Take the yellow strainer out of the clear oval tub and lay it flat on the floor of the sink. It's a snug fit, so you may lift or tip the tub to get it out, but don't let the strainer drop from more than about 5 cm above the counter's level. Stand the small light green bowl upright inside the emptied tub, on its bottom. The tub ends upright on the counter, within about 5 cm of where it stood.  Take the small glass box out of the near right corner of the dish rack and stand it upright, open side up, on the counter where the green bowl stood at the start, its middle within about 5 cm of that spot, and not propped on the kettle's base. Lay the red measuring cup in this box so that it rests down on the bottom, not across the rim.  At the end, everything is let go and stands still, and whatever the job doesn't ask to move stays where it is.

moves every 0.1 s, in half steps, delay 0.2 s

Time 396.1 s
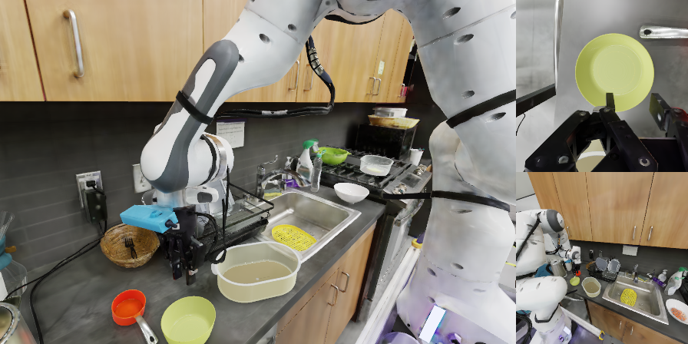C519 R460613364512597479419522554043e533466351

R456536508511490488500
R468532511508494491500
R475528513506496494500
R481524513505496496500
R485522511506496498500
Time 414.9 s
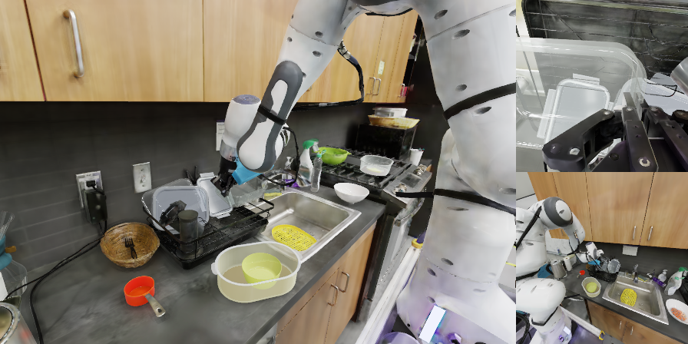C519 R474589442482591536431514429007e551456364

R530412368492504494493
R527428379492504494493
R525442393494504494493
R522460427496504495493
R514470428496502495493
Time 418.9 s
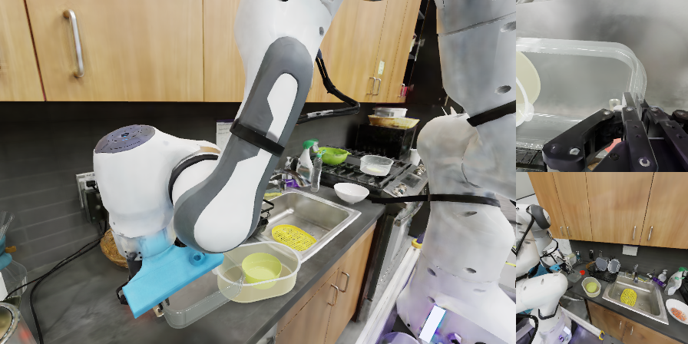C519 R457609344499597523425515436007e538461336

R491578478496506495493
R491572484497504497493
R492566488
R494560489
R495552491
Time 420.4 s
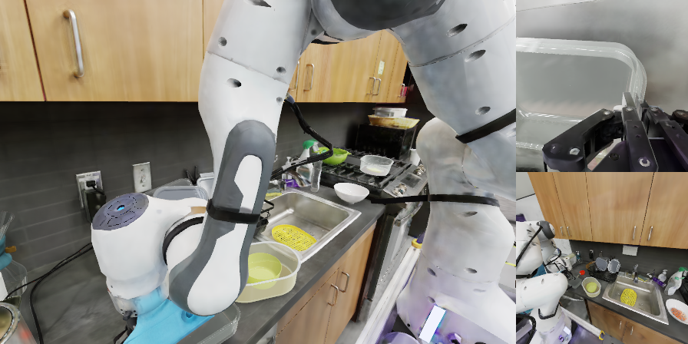C519 R455631341500598521424514436007e524476333

R501512496
R503508497
R504504499
hold
hold
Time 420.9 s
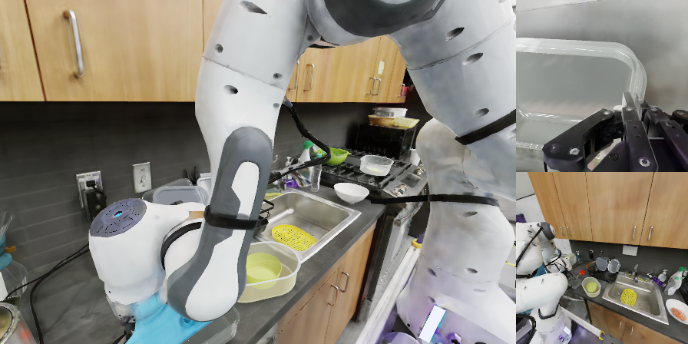C519 R454633340501598521424514437007e523477333

R503496501
hold
hold
hold
hold
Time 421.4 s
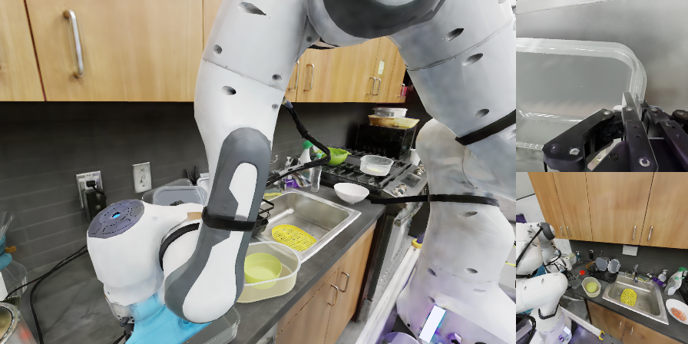C519 R455633340502598521423514438007e523477333

R502498499499500498524
R502500499499500498524
R500500500500498500523
R503504497500498500513
R504480494
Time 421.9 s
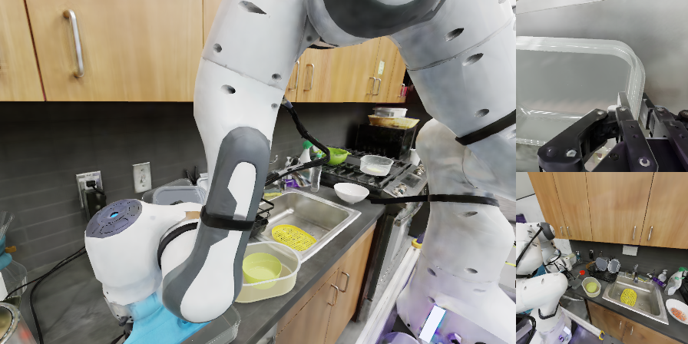C519 R454633340502598521423515438027e524477332

R504456494
R477424495494496500500
R453400497490494501500
R436414511485492501505
R428438530484490501505
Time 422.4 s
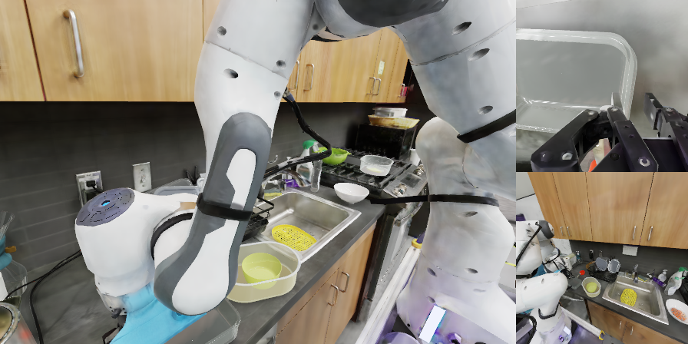C519 R451624340501598521424515437031e526474334

R426466544481490500500
R447492537485492501500
R464508550485492499506
R478518560485490499506
R482520573483488499500
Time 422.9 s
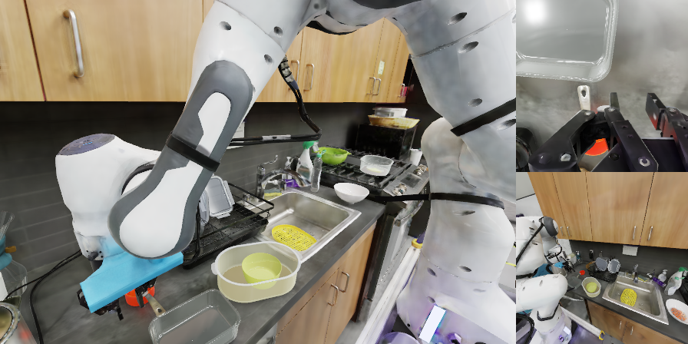C519 R439612347500599514427509432037e528470342

R485520564485490501500
R490526566485490501505
R494530559485490501505
R497534554487492500500
R495534550487492500500
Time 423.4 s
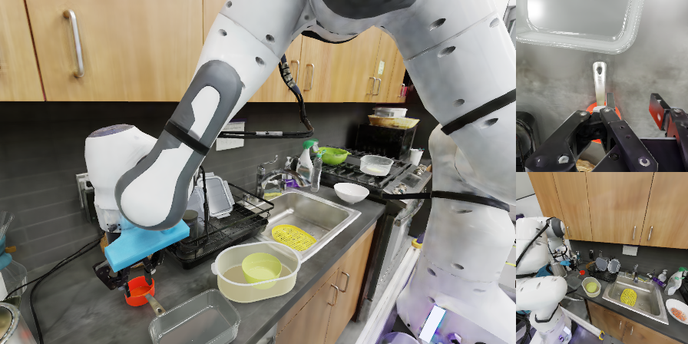C519 R438613361500600507432505427047e528471351

R495532542490494501500
R494534527492496501500
R492538515492498503500
R492538507494498502500
R491538503494498502500
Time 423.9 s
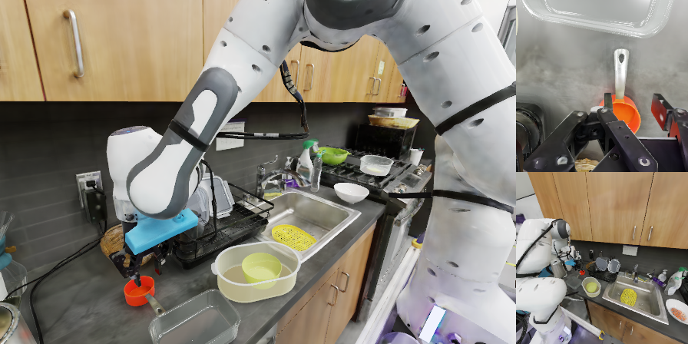C519 R439616370501600503434503425047e528474357

R489538504495498504500
R489538506495500504500
R490538508495500504500
R487532506496500506500
R487526504496500506500
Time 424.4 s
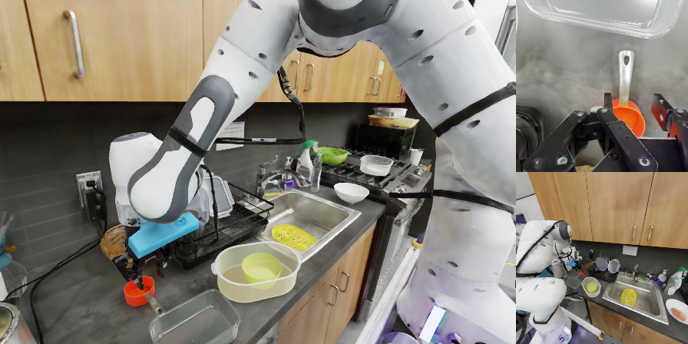C519 R440619370503600502435503424047e526475358

R486522503496500506500
R485520501496500506500
R487520500496500506500
R487520500496500506500
R490518501496500506500
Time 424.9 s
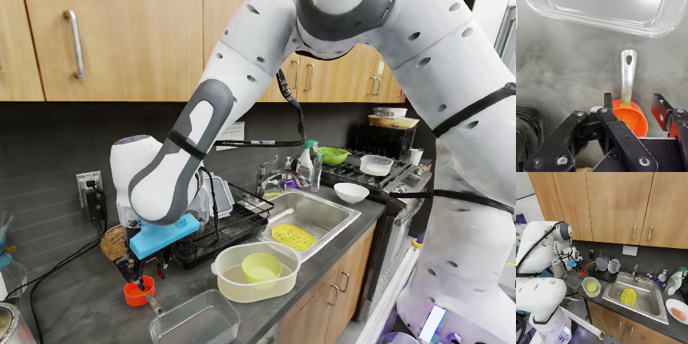C519 R440620371502600502435503424047e526477359

R492514503
R496508501
hold
R499496498
R499494498
